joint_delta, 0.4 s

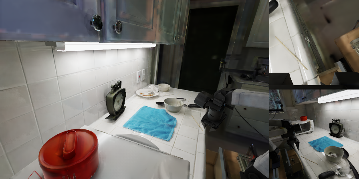R joints -22 74 64 -68 37 88, 203 -155 246, -7 -62 -78, -92 35 -19, 26. Camera 275 560 679, 44 -83 -34, -88 -48 3

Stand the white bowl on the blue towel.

R395738807539376358509
